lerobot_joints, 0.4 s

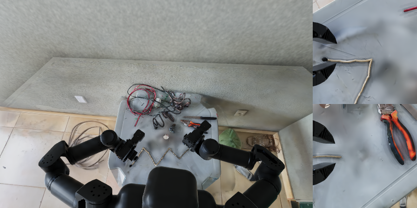R joints -65 -51 87 -128 -154 -28 -84, 352 -145 63, 3 -2 -100, -66 -75 -1, 40. L joints -47 62 -63 -128 148 60 86, 259 191 63, 4 -2 -100, -50 -87 -1, 41. Camera 52 50 1183, 45 2 -89, 8 -100 2
{"right_j1.pos": -65.3, "right_j2.pos": -51.4, "right_j3.pos": 87.0, "right_j4.pos": -128.0, "right_j5.pos": -154.1, "right_j6.pos": -27.9, "right_j7.pos": -83.9, "right_grip.pos": 43, "left_j1.pos": -46.5, "left_j2.pos": 62.3, "left_j3.pos": -63.0, "left_j4.pos": -127.5, "left_j5.pos": 147.8, "left_j6.pos": 59.9, "left_j7.pos": 85.9, "left_grip.pos": 44}

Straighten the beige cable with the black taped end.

{"right_j1.pos": -67.1, "right_j2.pos": -50.4, "right_j3.pos": 90.1, "right_j4.pos": -128.3, "right_j5.pos": -157.4, "right_j6.pos": -32.5, "right_j7.pos": -81.0, "right_grip.pos": 42, "left_j1.pos": -53.0, "left_j2.pos": 62.1, "left_j3.pos": -72.0, "left_j4.pos": -127.9, "left_j5.pos": 147.1, "left_j6.pos": 57.4, "left_j7.pos": 83.4, "left_grip.pos": 42}
